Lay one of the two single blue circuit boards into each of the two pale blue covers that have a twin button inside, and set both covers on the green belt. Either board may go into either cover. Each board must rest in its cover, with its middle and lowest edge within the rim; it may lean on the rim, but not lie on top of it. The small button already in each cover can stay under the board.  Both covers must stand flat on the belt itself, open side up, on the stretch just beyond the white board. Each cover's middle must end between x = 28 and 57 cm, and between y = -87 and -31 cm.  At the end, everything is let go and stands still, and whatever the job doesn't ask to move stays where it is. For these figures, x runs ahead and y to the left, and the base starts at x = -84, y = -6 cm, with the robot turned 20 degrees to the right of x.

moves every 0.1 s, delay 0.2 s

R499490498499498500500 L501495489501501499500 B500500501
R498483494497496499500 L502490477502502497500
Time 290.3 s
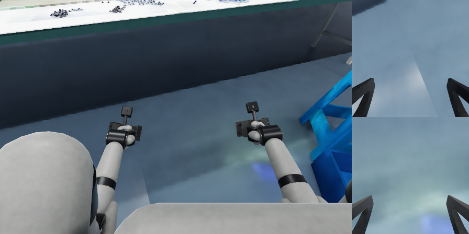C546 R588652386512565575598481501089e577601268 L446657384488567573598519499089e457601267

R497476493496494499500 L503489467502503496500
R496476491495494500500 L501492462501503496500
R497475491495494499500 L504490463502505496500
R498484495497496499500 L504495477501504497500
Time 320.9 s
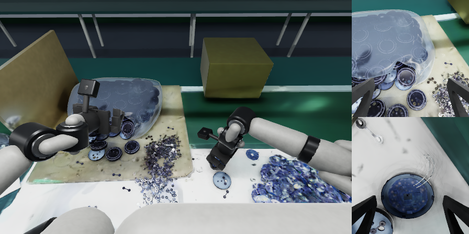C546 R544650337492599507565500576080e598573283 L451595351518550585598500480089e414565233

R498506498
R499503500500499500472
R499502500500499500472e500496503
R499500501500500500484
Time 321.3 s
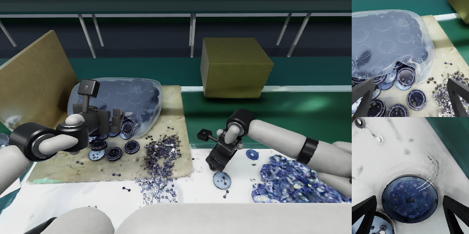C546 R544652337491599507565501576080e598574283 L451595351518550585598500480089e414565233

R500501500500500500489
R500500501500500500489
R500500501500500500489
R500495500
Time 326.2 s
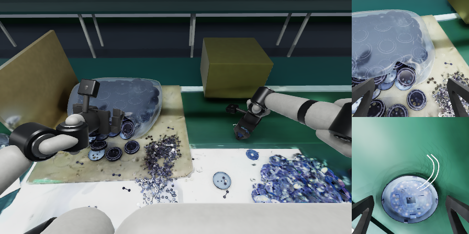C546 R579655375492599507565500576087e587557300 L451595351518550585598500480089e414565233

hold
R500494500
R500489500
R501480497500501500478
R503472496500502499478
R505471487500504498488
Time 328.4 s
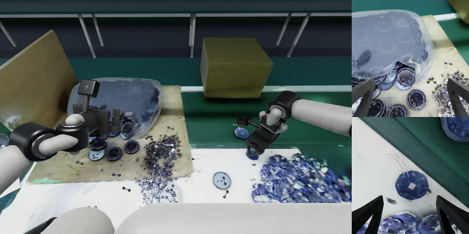C546 R581645346496600503577501564064e609552283 L451595351518550585598500480089e414565233

R501506501
R501504501
hold
hold
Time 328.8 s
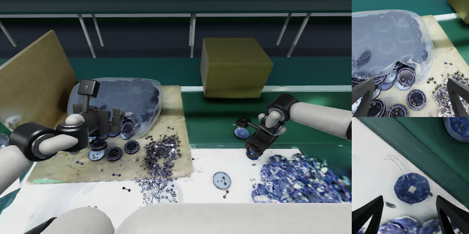C546 R581647346496600503577501564064e609553283 L451595351518550585598500480089e414565233

hold
hold
R502505501
R503510502
R502512501
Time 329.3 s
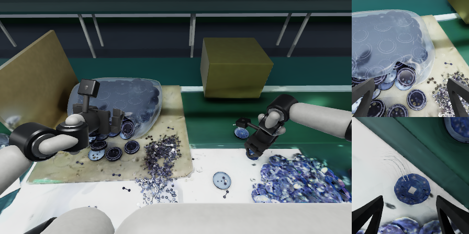C546 R581648346496600504577500564064e609553283 L451595351518550585598500480089e414565233

R499511499
R497507499
R498505499
R499503500
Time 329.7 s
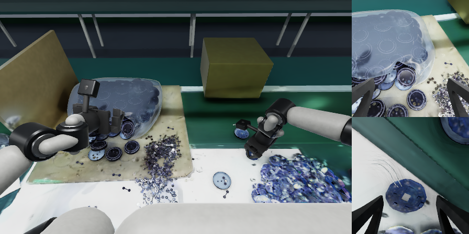C546 R582652347498600505577499564064e608555284 L451595351518550585598500480089e414565233

R499502499
R499501499499500501474
R499500499499500501474
R500500500500500500485
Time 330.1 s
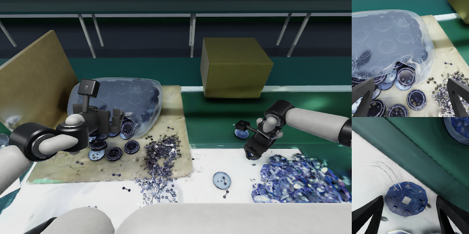C546 R582653347497600504577500564058e607556284 L451595351518550585598500480089e414565233

R500500499500500500488
R500500499500500500488
R499500499500500500488
R499495499
R499491499
R498483499
R498476497500499500490
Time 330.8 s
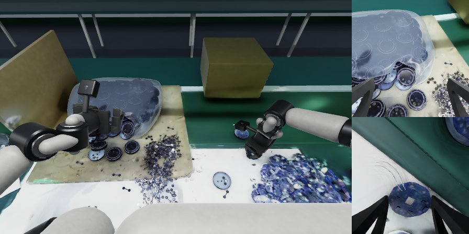C546 R581653347496600504577500564051e607556284 L451595351518550585598500480089e414565233

R489473492501496500490
R482475487502494500490
R486485489501496500490
R486492487500496500490
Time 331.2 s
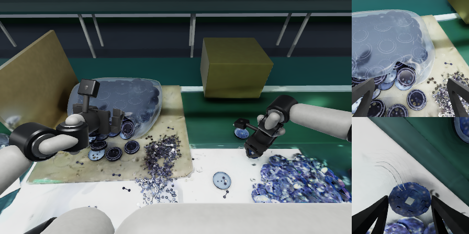C546 R577646343495600504574501567051e610552282 L451595351518550585598500480089e414565233

R481493482501494499490
R473493479501492501490
R473495479501492501490
R475498478500492500490
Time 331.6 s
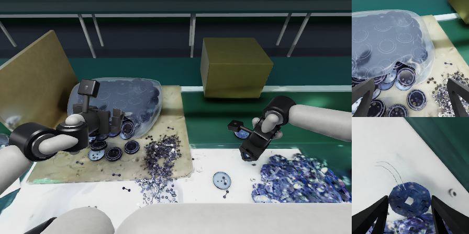C546 R571643339495600505570500571051e611551281 L451595351518550585598500480089e414565233

R474498477500492501490
R473498478501492501490
R471498478501493501490
R473499479500494501490
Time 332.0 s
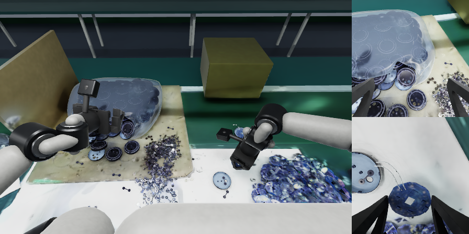C546 R560642330493600505561500579051e611552280 L451595351518550585598500480089e414565233

R483498487500496501490
R488500490500497500490
R488502491500497500490
R485503488499497500490
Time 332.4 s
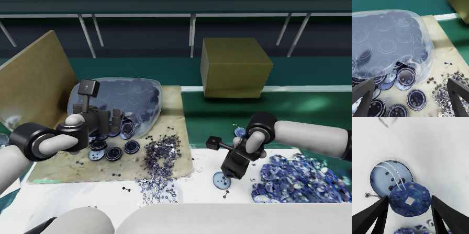C546 R550642323491599506554500584051e610556280 L451595351518550585598500480089e414565233

R488501491500497500490
R491500494
R495502496
R498504499
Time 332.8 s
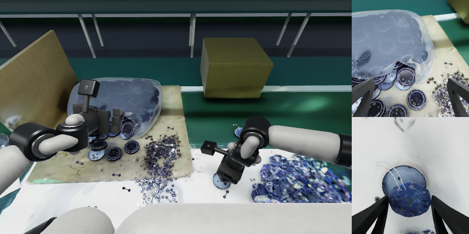C546 R546644320491599505552500585051e608559280 L451595351518550585598500480089e414565233

R500506499
R501507501
R500507501
R499503500e500506497
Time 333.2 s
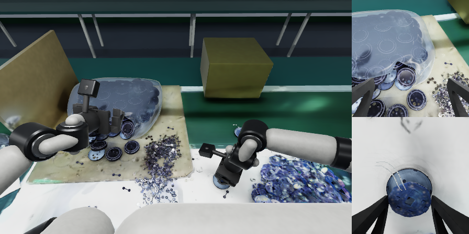C546 R545646319491599505551500586051e608560280 L451595351518550585598500480089e414565233

Re500505497
hold
R500498501
R501498501
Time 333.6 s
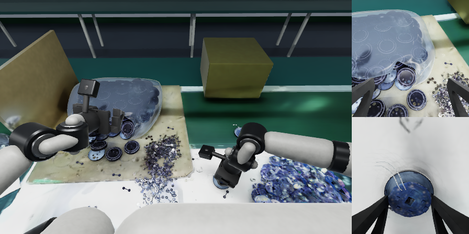C546 R545648318491599505551500586051e607562279 L451595351518550585598500480089e414565233

R501498501
R500498501
R500498502
hold
hold
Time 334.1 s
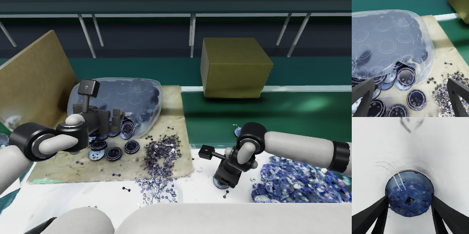C546 R545647318491599505551500586051e607562279 L451595351518550585598500480089e414565233

hold
R500502500
R500505499
R499505499
R499506498
R499507498
